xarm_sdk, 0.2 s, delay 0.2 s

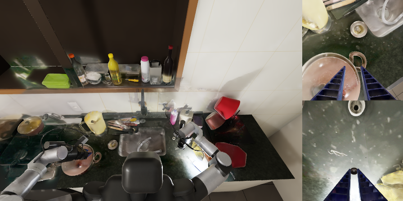R 362 -336 28, -1 0 -100, 60 -80 0, 16. L 290 376 182, 42 -27 -87, -54 -84 0, 35. Camera -62 -55 1107, 67 -2 -75, -2 -100 0
right.set_servo_cartesian([361.8, -335.8, 27.8, -179.8, 0.5, 37.0])
right.set_gripper_position(132)
left.set_servo_cartesian([289.7, 376.1, 181.6, -179.8, -30.0, -32.6])
left.set_gripper_position(287)

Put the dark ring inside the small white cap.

right.set_servo_cartesian([421.1, -296.2, 41.4, -180.0, 0.2, 37.1])
right.set_gripper_position(100)
left.set_servo_cartesian([289.8, 376.0, 181.6, -179.7, -29.9, -32.7])
left.set_gripper_position(297)
